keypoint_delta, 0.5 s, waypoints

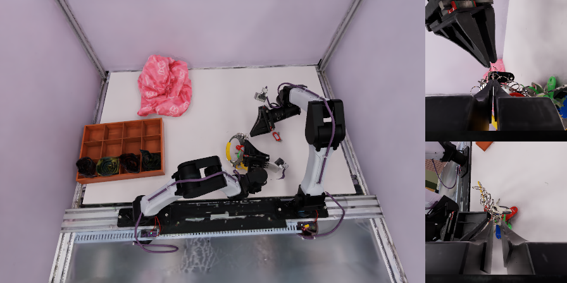R 163 844 487, -93 29 -23, 2 67 74, 14. L 143 858 442, 15 2 99, 7 100 -3, 2. Camera 947, 0 89 47, 100 0 0

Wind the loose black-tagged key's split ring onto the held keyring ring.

R491504501500499498500503506 L500500500499496500500505500
